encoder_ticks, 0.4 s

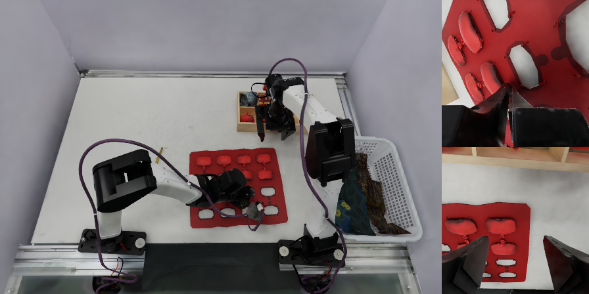R joints 17 118 97 -62 2 10, 374 -189 82, 14 2 -99, 11 -99 0, 65. L joints -68 109 51 13 -6 60, 211 -88 17, 36 -61 -70, -68 34 -65, 0. Camera -184 -25 944, 51 1 -86, 5 -100 1
2237,3387,3155,1344,2068,2165,65,1273,3284,2626,2197,1981,2727,0

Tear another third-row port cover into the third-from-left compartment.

2336,3337,3040,1378,2060,2270,64,1269,3293,2603,2174,1981,2728,0
